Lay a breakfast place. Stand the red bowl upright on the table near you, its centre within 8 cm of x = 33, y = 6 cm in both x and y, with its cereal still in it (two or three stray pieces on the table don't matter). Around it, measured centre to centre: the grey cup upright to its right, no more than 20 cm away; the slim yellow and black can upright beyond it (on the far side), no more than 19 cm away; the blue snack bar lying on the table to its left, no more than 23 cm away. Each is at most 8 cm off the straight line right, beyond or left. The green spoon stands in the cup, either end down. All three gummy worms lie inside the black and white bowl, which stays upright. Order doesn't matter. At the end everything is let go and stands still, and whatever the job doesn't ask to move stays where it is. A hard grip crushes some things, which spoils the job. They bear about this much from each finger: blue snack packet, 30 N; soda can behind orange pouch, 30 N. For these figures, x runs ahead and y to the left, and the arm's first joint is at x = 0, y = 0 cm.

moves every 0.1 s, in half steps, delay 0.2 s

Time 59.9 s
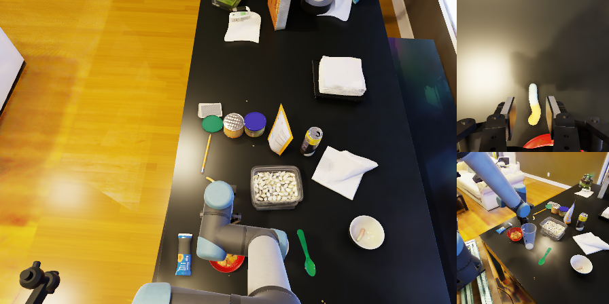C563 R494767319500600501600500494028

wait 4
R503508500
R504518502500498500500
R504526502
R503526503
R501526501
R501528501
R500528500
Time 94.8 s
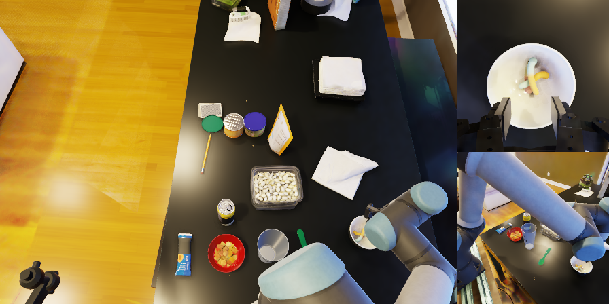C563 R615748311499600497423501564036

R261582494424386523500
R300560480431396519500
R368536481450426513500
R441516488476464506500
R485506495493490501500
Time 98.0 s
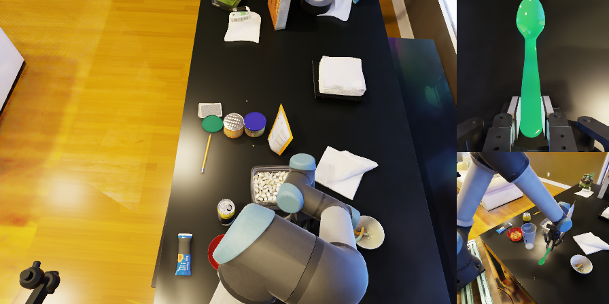C563 R565775310511582444402500482019

R499472501500500500481
R500470503
R500470503
R501468501
R501468501
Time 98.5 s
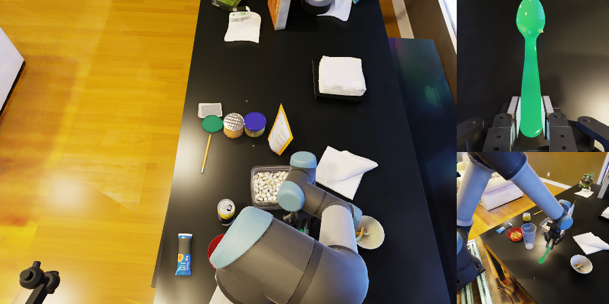C563 R565771310510582444402500482019

R503468503
R501478504
R501488504
R503494503
R503494503
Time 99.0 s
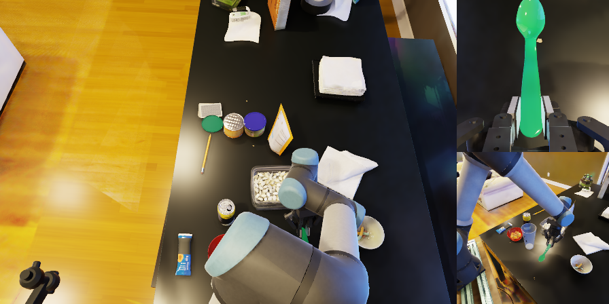C563 R565766310510582444402500482019

R503494503
R500496503
hold
R499492499503500503490
R496472493506500513490
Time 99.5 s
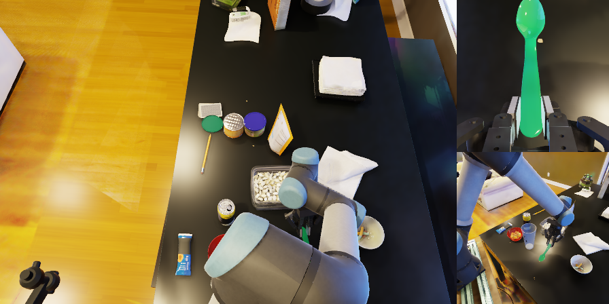C563 R565765310510582444402500482019

R488444484513500523490
R479414476521500535490
R469392469529498541490
R461374465537496547490
R452362465545494548490
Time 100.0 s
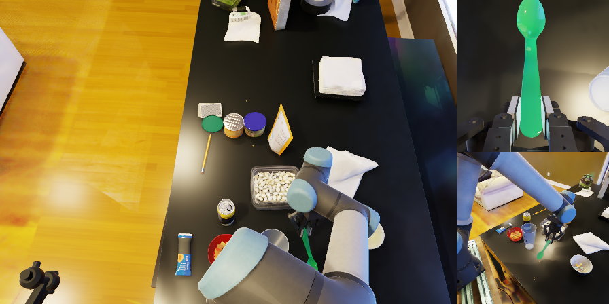C563 R563757308500587450402490481019

R444356467553492547490
R438356470557490540490
R435364475562488533490
R436374479561490526490
R443390484557490519490
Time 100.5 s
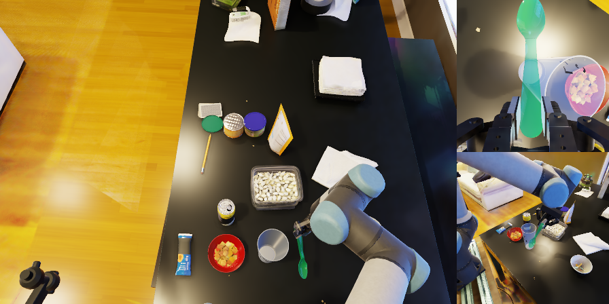C563 R553726301469593482412465468019

R451410487549492513490
R461434492538494506490
R475460496524496503490
R487484498510498502490
hold
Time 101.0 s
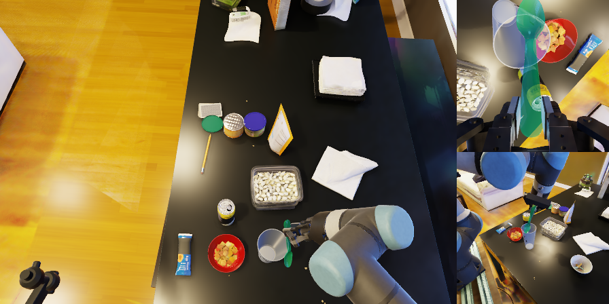C563 R540701298456588520420472447019

R499504499
hold
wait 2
R494500500506500500490
R480496499524498500490
R466488501545494500490
